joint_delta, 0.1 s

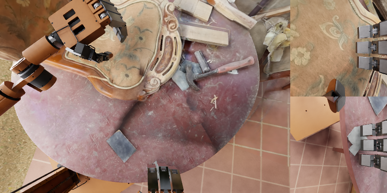R joints 116 -43 -139 -104 -32 -16 80, 324 -158 23, -19 1 -98, -97 -14 19, 64, tips -133 -46 137, -166 -120 130, -144 -149 123, -118 -174 117. L joints -61 -94 -105 121 -129 -16 -48, 470 393 114, 8 0 -100, 67 74 6, 61, tips -132 58 131, -154 125 129, -129 152 129, -104 177 117. Camera 433 63 565, 11 18 -98, 87 -50 1

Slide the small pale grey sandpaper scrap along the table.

R504507494492496507505499t500500500i500500500m501500500r500500500 L500501496499498499499499t500500500i500500500m501499500r500500500
